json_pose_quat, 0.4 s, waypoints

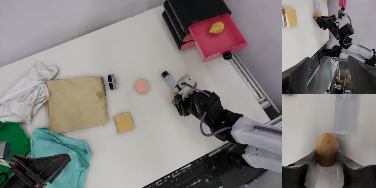R 281 -224 21, 80 17 -58, 20 -98 -1, 30. L 236 193 213, 46 -85 -25, -2 -29 96, 63. Camera 145 7 751, 29 -14 -95, -44 -90 0
{"right": {"position": [0.281, -0.224, 0.021], "rotation": [0.049, -0.884, -0.086, -0.457], "gripper": 0.030}, "left": {"position": [0.236, 0.193, 0.213], "rotation": [0.581, 0.779, 0.131, 0.196], "gripper": 0.063}}

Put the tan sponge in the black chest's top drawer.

{"right": {"position": [0.289, -0.234, 0.079], "rotation": [0.048, -0.903, -0.092, -0.417], "gripper": 0.024}, "left": {"position": [0.235, 0.193, 0.213], "gripper": 0.064}}
